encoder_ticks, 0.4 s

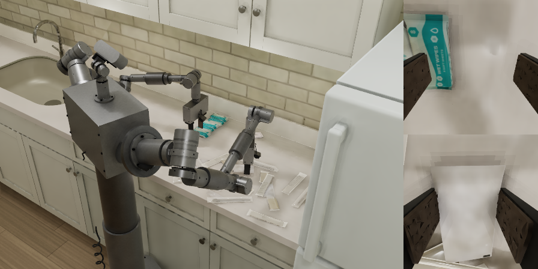R joints 150 -106 -84 -55 10 106 67, 528 -122 24, -1 0 -100, -67 -75 1, 46. L joints 38 87 -55 -82 -49 102 12, 493 223 60, 0 1 -100, -94 -33 0, 71. Camera -553 -1268 1275, 48 67 -56, 81 -59 0
3754,843,1092,1425,2161,3253,2814,46,2482,3035,1420,1115,1495,3208,2181,71

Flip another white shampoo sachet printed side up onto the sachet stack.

3764,847,1098,1398,2164,3287,2819,42,2482,3035,1420,1115,1495,3208,2181,72
